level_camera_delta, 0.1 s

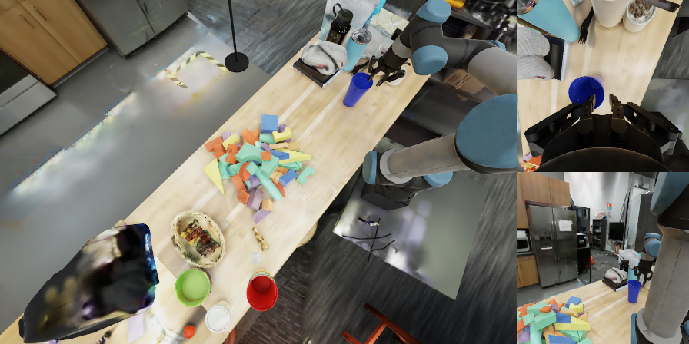R 473 739 621, -7 100 3, 88 8 -47, 30. Camera 917, 0 95 30, 100 0 0

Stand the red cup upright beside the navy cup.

R501494501501500500499
